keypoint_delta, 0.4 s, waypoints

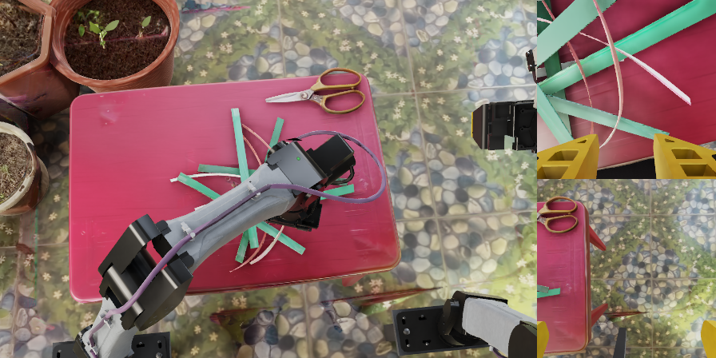R 354 695 305, -5 86 50, 100 1 8, 93. L 36 935 221, -1 100 -2, 98 1 -21, 31. Camera 1013, 0 95 30, 100 0 0

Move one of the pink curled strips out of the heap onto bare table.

R500500500 L496533504507500498500501506
